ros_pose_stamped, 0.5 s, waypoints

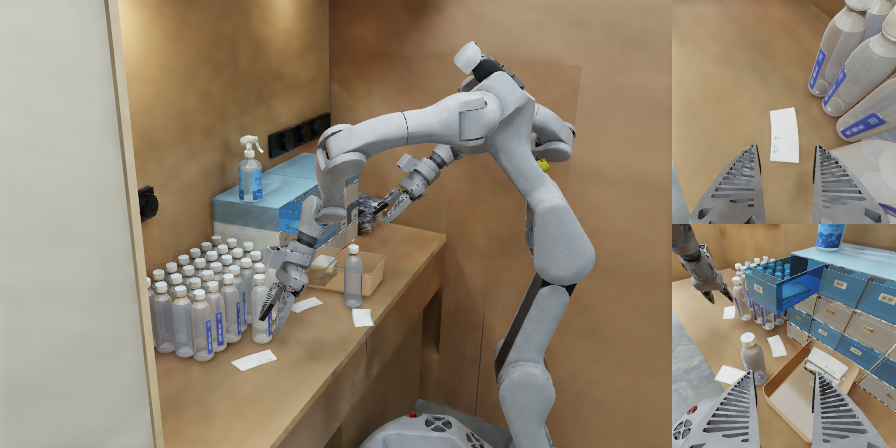R 260 -302 262, 67 36 -65, 48 -88 0, 77. L 527 168 103, 37 29 -88, 62 -78 0, 75. Camera 124 1776 991, 13 -93 -34, -99 -14 0
right_pose: {position: {x: 0.2596, y: -0.3021, z: 0.2619}, orientation: {x: -0.880, y: -0.223, z: -0.407, w: 0.103}}
right_gripper: {position: 0.0766}
left_pose: {position: {x: 0.5274, y: 0.1677, z: 0.1027}, orientation: {x: -0.917, y: -0.318, z: -0.228, w: 0.079}}
left_gripper: {position: 0.0748}

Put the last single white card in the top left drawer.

right_pose: {position: {x: 0.2593, y: -0.3021, z: 0.2618}, orientation: {x: -0.879, y: -0.224, z: -0.408, w: 0.103}}
right_gripper: {position: 0.0763}
left_pose: {position: {x: 0.5386, y: 0.1781, z: 0.0537}, orientation: {x: -0.913, y: -0.328, z: -0.226, w: 0.081}}
left_gripper: {position: 0.0759}
